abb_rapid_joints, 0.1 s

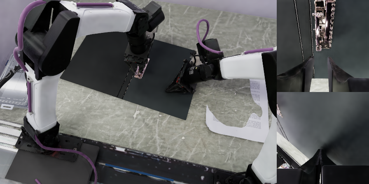R joints 27 114 58 -7 -32 45, 291 -29 13, 10 65 -75, -13 -74 -66, 0. L joints -32 115 85 -49 -4 -25, 328 98 51, 18 -4 -98, -11 -99 2, 23. Camera -111 -5 712, 46 10 -88, 22 -97 0
T_ROB_R: MoveAbsJ [27.3,114.4,58.1,-7.0,-32.3,44.7], vmax, fine, tool0;
T_ROB_R: g_MoveTo 0.0;
T_ROB_L: MoveAbsJ [-31.7,115.5,84.6,-48.6,-3.7,-25.1], vmax, fine, tool0;
T_ROB_L: g_MoveTo 22.7;

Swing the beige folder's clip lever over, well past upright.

T_ROB_R: MoveAbsJ [27.5,114.6,57.7,-7.8,-31.3,44.3], vmax, fine, tool0;
T_ROB_L: MoveAbsJ [-31.9,116.1,84.8,-50.3,-4.2,-24.6], vmax, fine, tool0;
T_ROB_L: g_MoveTo 22.4;
